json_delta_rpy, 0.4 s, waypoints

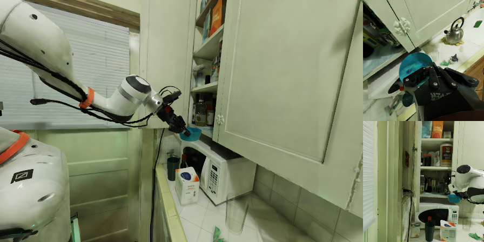R 446 -76 393, 53 -57 -63, -84 -47 -28, 6. Camera 54 -409 515, 71 69 -13, 70 -71 7

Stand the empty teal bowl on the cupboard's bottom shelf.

{"arm": {"position": {"x": 70.9, "y": 52.7, "z": 54.4}, "rotation": {"roll": -0.1, "pitch": 1.5, "yaw": 8.2}, "grip": 0.00}}
